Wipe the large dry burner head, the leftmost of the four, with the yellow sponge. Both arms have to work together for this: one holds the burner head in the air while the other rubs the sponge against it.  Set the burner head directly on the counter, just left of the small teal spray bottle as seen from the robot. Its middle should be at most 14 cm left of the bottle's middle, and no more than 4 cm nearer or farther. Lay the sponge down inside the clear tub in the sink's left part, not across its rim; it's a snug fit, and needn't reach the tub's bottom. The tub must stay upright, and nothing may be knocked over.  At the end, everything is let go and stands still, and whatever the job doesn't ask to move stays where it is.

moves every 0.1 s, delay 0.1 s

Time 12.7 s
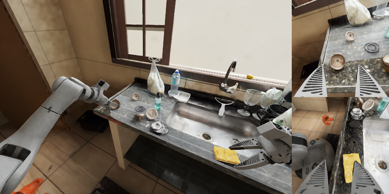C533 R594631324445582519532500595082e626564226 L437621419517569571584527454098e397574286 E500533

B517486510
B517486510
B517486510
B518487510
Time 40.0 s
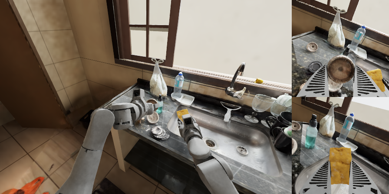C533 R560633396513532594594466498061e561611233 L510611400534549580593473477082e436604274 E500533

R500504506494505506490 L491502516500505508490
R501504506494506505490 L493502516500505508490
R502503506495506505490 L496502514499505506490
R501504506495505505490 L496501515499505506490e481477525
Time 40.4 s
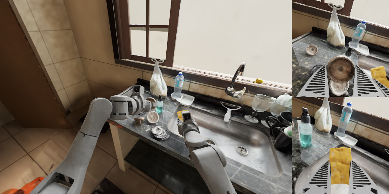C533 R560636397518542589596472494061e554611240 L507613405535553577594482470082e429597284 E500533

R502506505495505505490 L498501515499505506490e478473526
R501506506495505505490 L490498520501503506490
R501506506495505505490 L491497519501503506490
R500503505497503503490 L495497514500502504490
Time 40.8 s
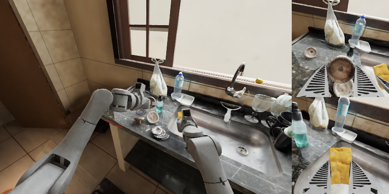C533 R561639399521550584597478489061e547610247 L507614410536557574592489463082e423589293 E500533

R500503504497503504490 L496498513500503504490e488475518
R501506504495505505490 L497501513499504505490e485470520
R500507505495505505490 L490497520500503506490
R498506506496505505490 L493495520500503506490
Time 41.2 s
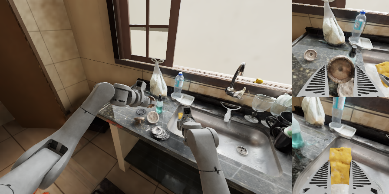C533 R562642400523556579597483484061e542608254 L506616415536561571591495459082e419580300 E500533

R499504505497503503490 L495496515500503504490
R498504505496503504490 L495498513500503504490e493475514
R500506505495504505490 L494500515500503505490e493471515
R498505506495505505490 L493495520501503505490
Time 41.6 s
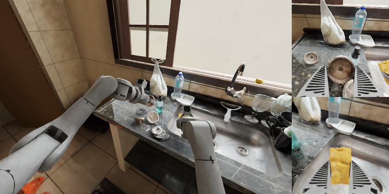C533 R563645401524563574597487479061e537605260 L505617420535564568589500454082e418571306 E500533

R498505506496505505490 L494494520501504505490
R498503505497503504490e500495516 L496495515500503504490
R498503505497503504490e502495517 L496495515500502504490
R505505505495505503490 L498499515500504505490
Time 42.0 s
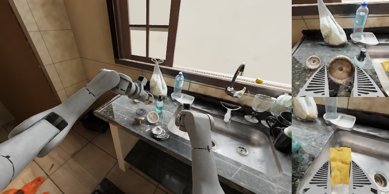C533 R562647402524569569596493474061e534601268 L504617425534567566586506449082e418561311 E500533

R501506506495505504490 L498500516500504505490e505471514
R497504507496504505490 L497497518500504505490e507470513
R498502505497503504490 L496492516501502503490
R497502505497503503490 L500495514501502503490
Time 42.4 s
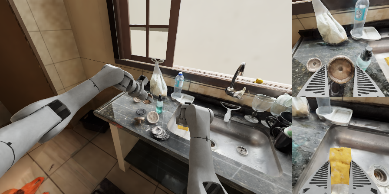C533 R564650404524574562595496468061e532597275 L503619430533570563582512444082e421552316 E500533

R498504505496504504490e502492518 L503504512500504504490
R498504505496504504490e504491520 L503504514500504504490
R506504505495504503490 L503502515501504504490
R501504505496503504490 L503501513501503504490
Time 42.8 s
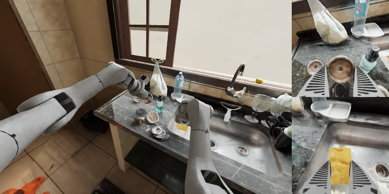C533 R564653405523580556593499463060e531593282 L503622434531573561578516440082e426547320 E500533

R499501506497503503490 L504502511500503503490
R499502505497503503490 L506505510500503503490
R498502505497503503490 L507507509500503503490
R499502505497503503490 L507507508500503503490
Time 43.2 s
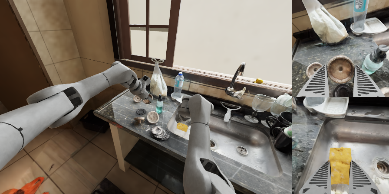C533 R565656406522584551591501459060e531589288 L504626438530575559574520436082e433542322 E500533

R499502505497503503490 L506506508500503503490
R500501505498503502490 L506504507501502502490
R500500505498502502490e505494511 L506503507501502502490
R501499504e506497508 L504503504
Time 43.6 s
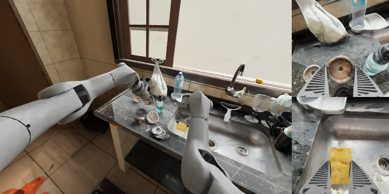C533 R564658406520587546589503455060e531585293 L505630440529576558571523434082e439540324 E500533

R505500504 L504502503
R503503504 L502504502
R502505504 L501506501
R500505504 L501508500
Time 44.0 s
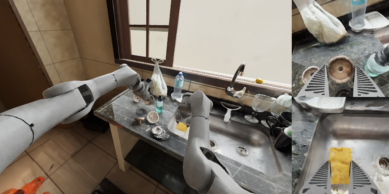C533 R565659407520587545589503454060e533585294 L506631441528576558571524434082e442540324 E500533

R499504503 L501507499
R499503503 L501506499
R499503503 L501506500
R499503503 L501506500
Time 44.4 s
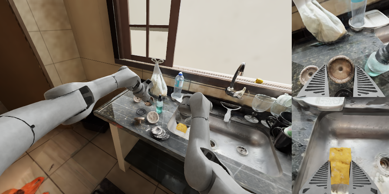C533 R566661407520587545589503454060e533586294 L506634441528576558571524434082e443541324 E500533

R499503503 L501505499
R499502503 L501505499
R499502503 L501504500
R499501503e507504499 L500504500
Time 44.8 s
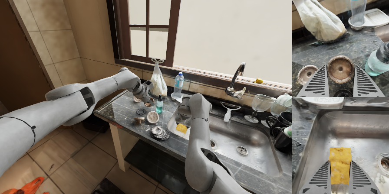C533 R566663407520587545589503454060e534586294 L506635441528576558571524433082e443542324 E500533

R499501503e507505499 L501504500
R505502501 L501504500
R502502501 L501504500
R500502502 L501503499
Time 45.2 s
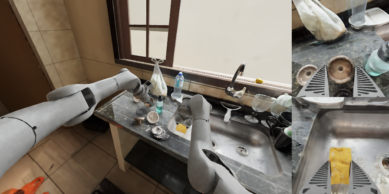C533 R566663408520587545589504454060e536587294 L506636441528576558571524434082e444542324 E500533

R499502502 L501503499
R498501503 L501503500
R498501503 L500504500
R499501503 L501504499
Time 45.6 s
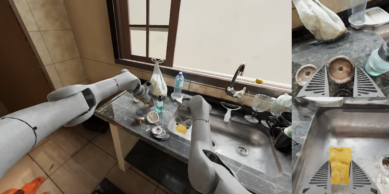C533 R566665408520587545589503454060e536588293 L506637441528576558571524434082e444543324 E500533

R499501503 L501504500
R499501502 L500502500
R499500502
R499499502
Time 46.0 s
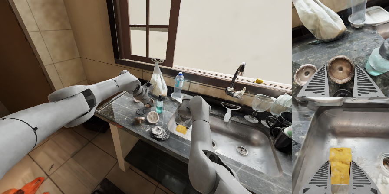C533 R566665408520587545589503454060e536588293 L506638441528576558571524433082e444543324 E500533

R499498503
R499498503
R499499502
R499499502
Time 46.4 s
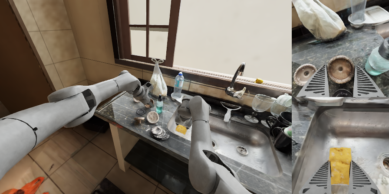C533 R566665408520587545589503454060e536588293 L506638441529576558571524433082e444543324 E500533

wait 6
R500501500 L501501500
R500502500 L501501501
R500502500500501500490
R500503500
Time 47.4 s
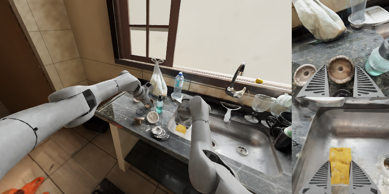C533 R565665409520587545589504454060e536588293 L506639441529576558571524433082e445543324 E500533

R500503500 L500501500
R501503500
R501503500
R501503500 L500501500
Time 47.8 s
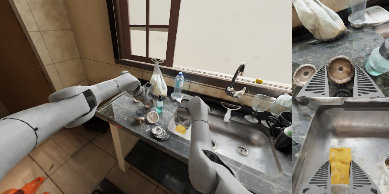C533 R565666409520587545589504454060e536588294 L506639441529576558571524433082e445543324 E500533

R501503500499501500490
R502503500 L500501501
R503502500e505502500
R504503499e505503499 L501501500
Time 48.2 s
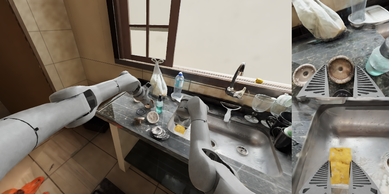C533 R564667410519587545588504454060e537587294 L506639441529576558571524433082e445543324 E500533

R505504499
R503505498 L500501501
R502504499500501499490
R502504499
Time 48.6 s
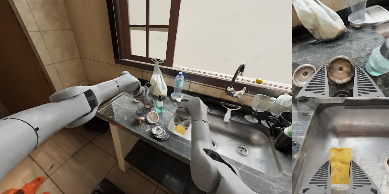C533 R565668410520587545588504453060e538588294 L506640442529576558571524433082e446543324 E500533

R502505498
R501504498 L500502500
R502503498 L500503500
R502502498 L500503500
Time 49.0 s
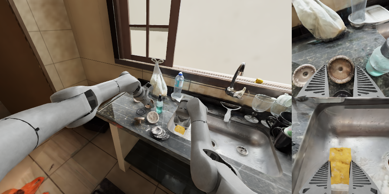C533 R565669410520587545588504452060e538588294 L506640442529576558571524433082e446543324 E500533

R502501498 L500504499
R502501498 L500505499
R501501498 L500505499
L500504499
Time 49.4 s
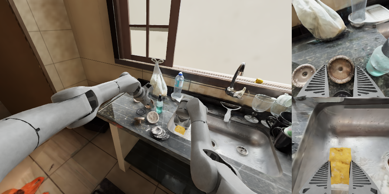C533 R565669410520587545588504452060e538588294 L506641442529576558571524433082e446544324 E500533

L500504499
L500505499
L500506499
L500500500
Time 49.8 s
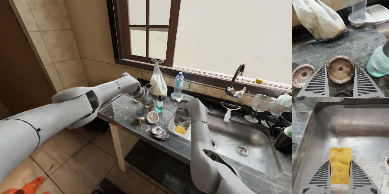C533 R565669410521587545588504452060e538588294 L507641442529576558571524434082e447544324 E500533

L500500500500500500490
hold
hold
hold
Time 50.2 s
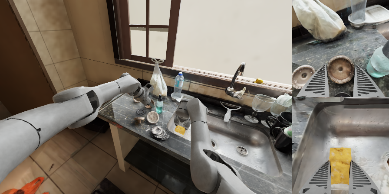C533 R565669410521587545588504452060e538588294 L507641443529576558570524433082e447544324 E500533

hold
R500500500500500500514 L499501500500500500515
R500500500500500500512 L500501500500500500515
R500500500500500500509 L500501500500500500512
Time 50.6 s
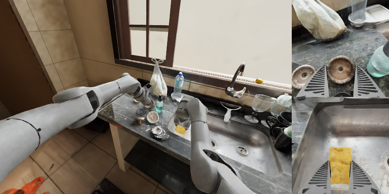C533 R565669410521587545588504452066e538588294 L507641443529576559570525433089e447544324 E500533

hold
hold
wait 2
R500487500 L498487495
R500474500 L496473491
